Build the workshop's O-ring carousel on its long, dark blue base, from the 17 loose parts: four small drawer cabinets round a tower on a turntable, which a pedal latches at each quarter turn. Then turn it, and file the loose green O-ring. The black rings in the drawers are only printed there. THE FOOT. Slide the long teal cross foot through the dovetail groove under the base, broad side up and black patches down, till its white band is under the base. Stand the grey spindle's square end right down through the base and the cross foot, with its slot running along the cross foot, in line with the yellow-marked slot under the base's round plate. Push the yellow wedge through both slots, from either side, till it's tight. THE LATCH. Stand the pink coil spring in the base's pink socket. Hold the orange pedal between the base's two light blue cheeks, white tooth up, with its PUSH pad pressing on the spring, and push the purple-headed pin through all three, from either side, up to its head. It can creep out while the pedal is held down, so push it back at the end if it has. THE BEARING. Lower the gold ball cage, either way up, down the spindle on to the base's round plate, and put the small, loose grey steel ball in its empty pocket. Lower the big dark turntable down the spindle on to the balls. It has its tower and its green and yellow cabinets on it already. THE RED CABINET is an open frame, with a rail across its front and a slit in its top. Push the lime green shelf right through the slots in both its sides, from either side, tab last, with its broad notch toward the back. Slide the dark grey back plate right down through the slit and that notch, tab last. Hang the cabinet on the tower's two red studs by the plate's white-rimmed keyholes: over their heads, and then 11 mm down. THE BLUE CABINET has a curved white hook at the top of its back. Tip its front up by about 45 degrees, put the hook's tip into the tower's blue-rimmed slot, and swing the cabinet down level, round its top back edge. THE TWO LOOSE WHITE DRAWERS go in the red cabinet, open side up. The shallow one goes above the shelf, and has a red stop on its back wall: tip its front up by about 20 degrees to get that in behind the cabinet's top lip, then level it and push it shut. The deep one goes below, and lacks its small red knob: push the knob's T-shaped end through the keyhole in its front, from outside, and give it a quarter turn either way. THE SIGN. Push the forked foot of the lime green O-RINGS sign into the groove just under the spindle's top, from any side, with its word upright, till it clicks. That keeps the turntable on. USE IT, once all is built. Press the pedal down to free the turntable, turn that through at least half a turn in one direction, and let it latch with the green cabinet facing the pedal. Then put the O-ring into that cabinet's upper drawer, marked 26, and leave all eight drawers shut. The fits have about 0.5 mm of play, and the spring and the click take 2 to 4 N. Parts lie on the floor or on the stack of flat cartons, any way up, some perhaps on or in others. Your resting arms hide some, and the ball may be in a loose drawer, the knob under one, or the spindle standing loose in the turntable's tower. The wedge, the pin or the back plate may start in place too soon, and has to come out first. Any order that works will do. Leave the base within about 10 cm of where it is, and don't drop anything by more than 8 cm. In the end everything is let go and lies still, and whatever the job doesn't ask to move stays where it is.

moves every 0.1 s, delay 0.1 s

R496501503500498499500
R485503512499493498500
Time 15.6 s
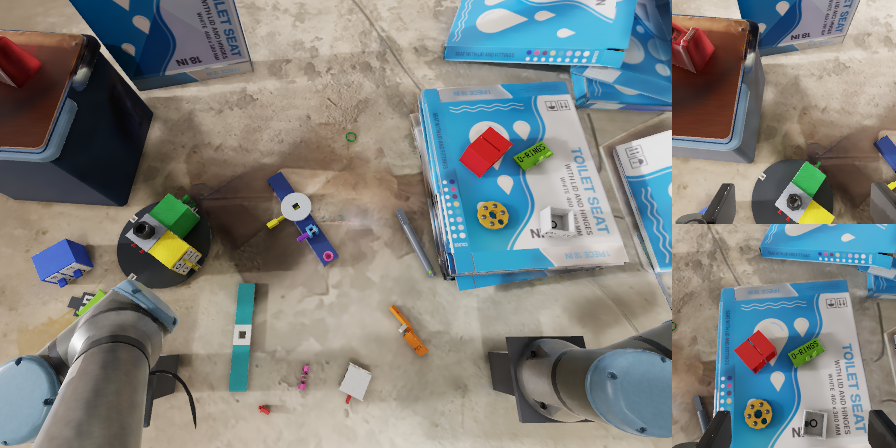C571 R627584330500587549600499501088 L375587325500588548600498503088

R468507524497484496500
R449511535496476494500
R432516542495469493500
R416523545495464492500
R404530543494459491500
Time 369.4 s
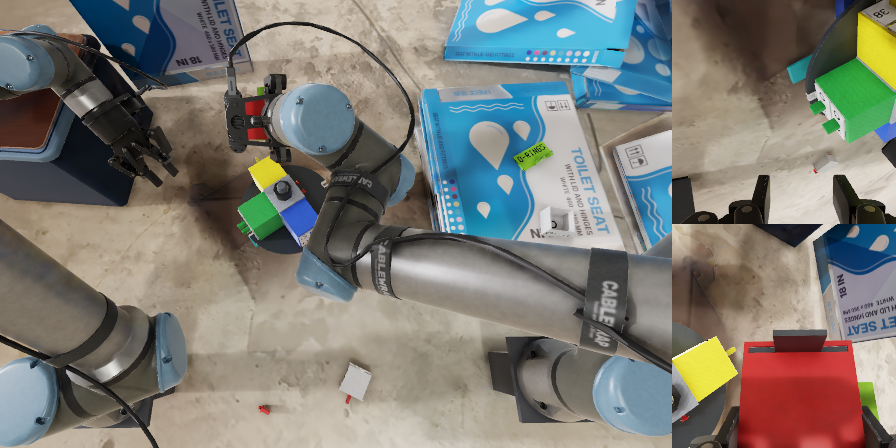C571 R469642353464577553493441581073 L408674336552570451586460533045

R528577513478480487490
R533575511476479491490
R536571507474479495490
R537562505474481499490
R536552502475483504490
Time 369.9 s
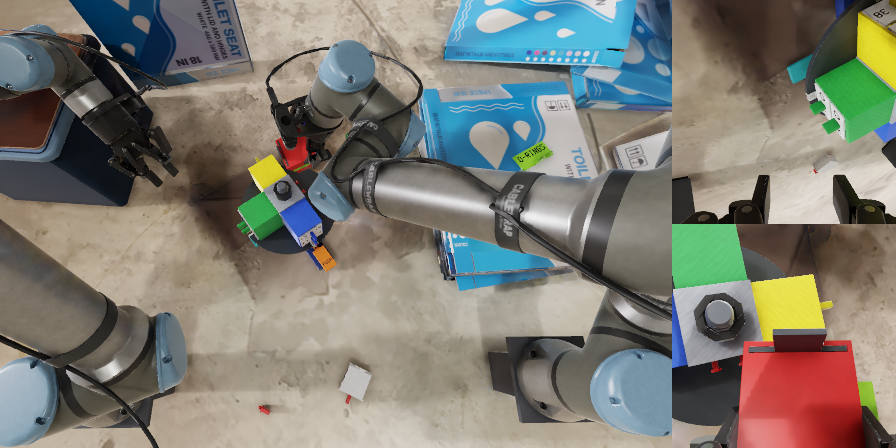C571 R483676358467594510458477588073 L408674336552570451586460533045

R533541502477486508490
R529531502480489510490
R524522503483492510490
R519514503488494509490
R511507503493497506490
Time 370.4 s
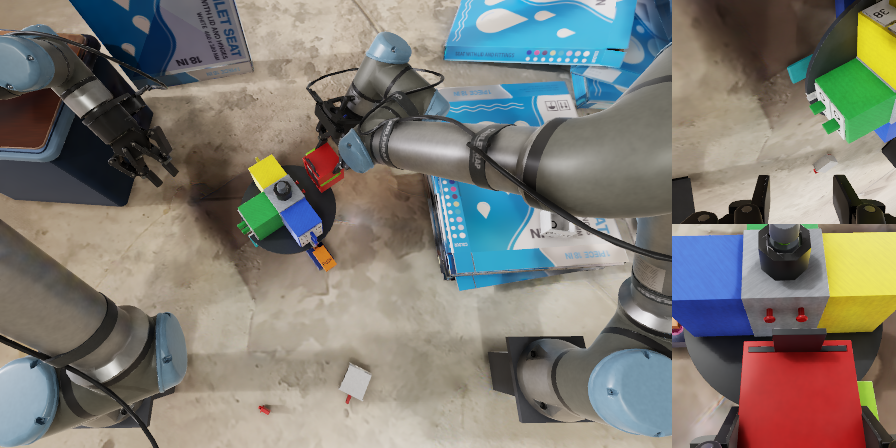C571 R496692359458586472443499582073 L408674336552570451586460533045

R505503501497499503490
hold
hold
hold
hold
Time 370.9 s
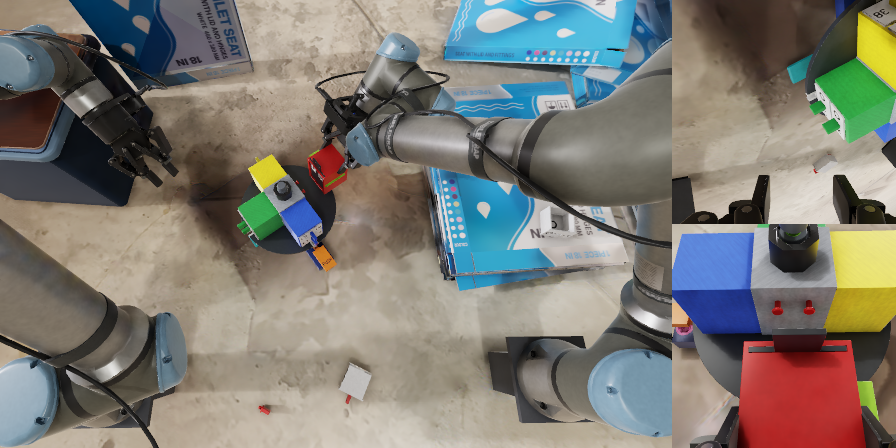C571 R498694359455583467441500581073 L408674336552570451586460533045

R492503495
R478510485
R471512480
R482509485
R494503495
hold
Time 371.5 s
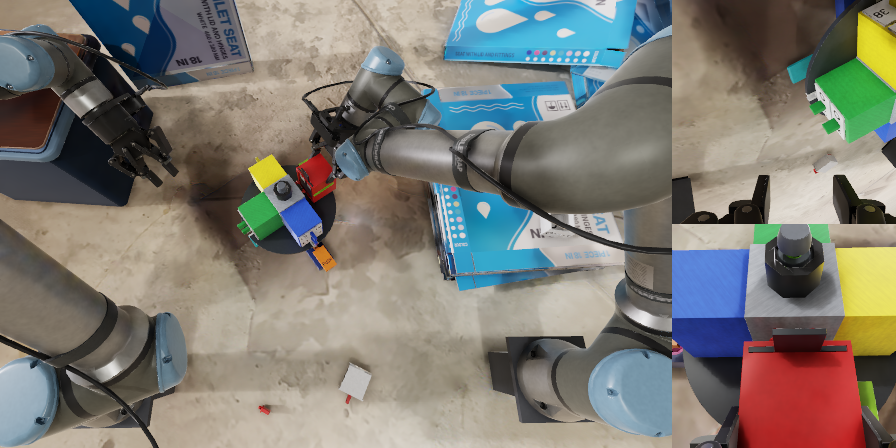C571 R491697354455583467441500581073 L408674336552570451586460533045

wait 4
R498500499
R498500498
R497500498
R498500498
R498500498
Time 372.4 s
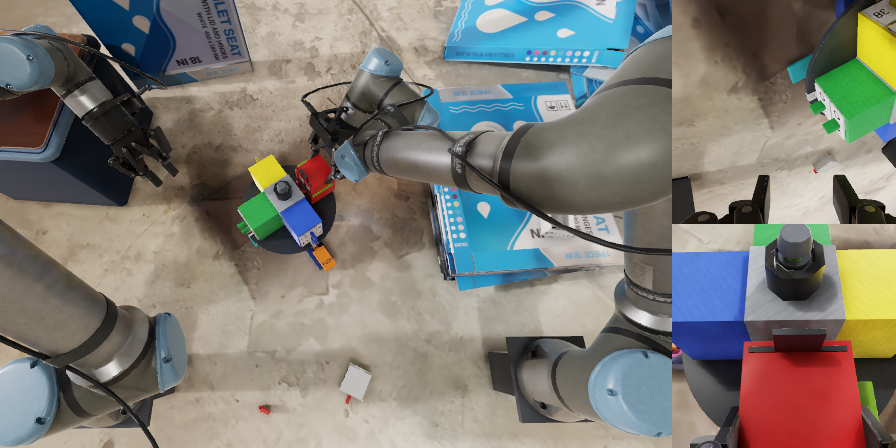C571 R490697353455583467441500581073 L408674336552570451586460533045

R498500498
R498500498
R498500498
R498500498
R498500498
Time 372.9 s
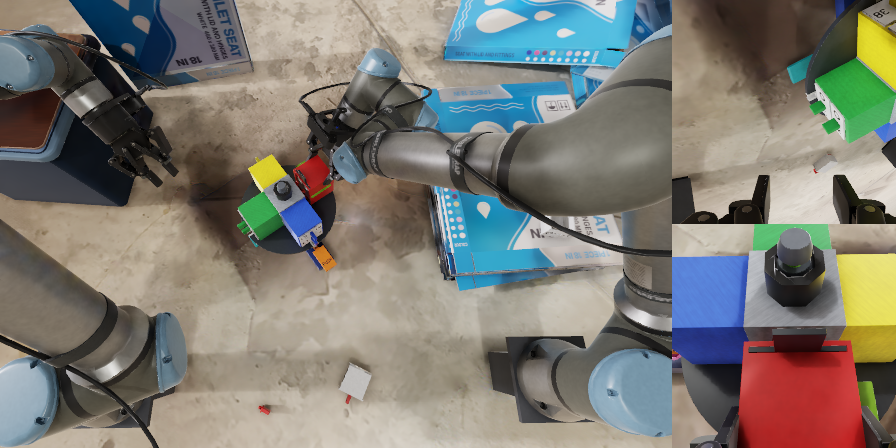C571 R489697353455583467441500581073 L408674336552570451586460533045

hold
R499500499
R499501498
R498501498
R498501498
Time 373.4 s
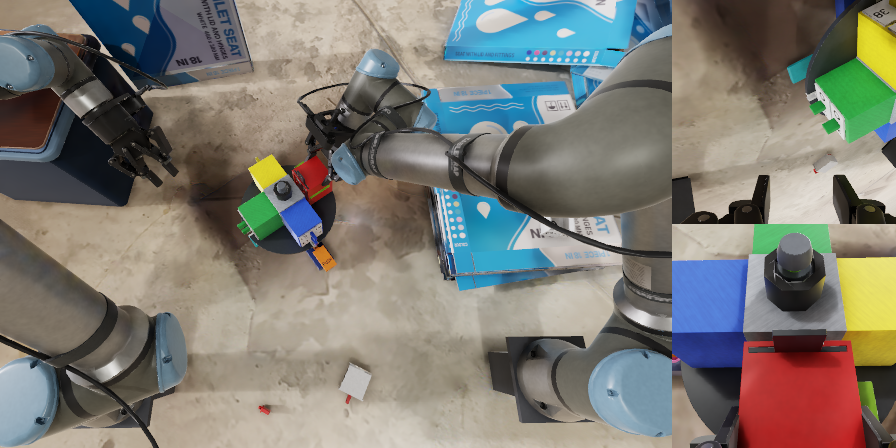C571 R488697352455583467441500581073 L408674336552570451586460533045

R498500498
R498500498
R499500498
R499500499
R498500498
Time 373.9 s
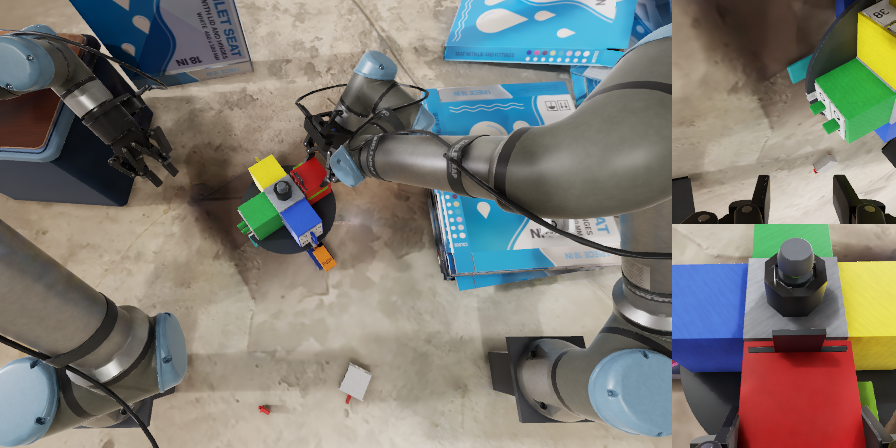C571 R487697351455583467441500581073 L408674336552570451586460533045

R498500499
R498500498
R498500499
R498500498
R498500499
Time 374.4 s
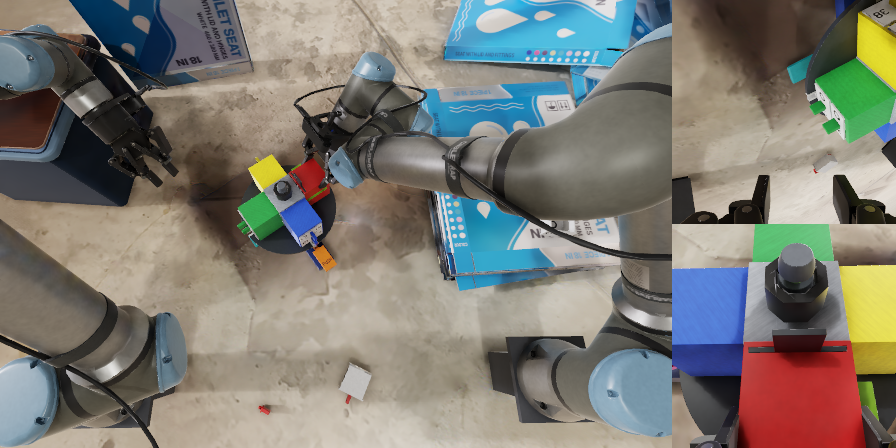C571 R486697350455583467441500581073 L408674336552570451586460533045

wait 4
R500501500
R500502500
R500503500
R500502500
R500502500
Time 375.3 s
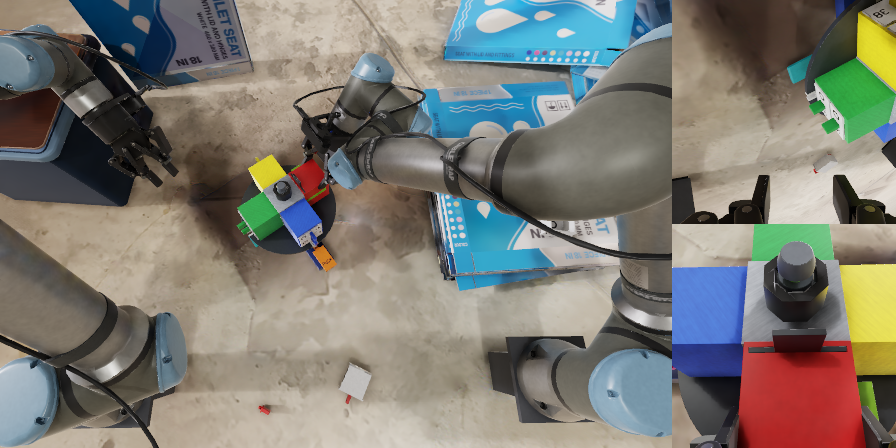C571 R486698350455583467441500581073 L408674336552570451586460533045

R500502500
R500502500
R501502500
R501503500
R501503500
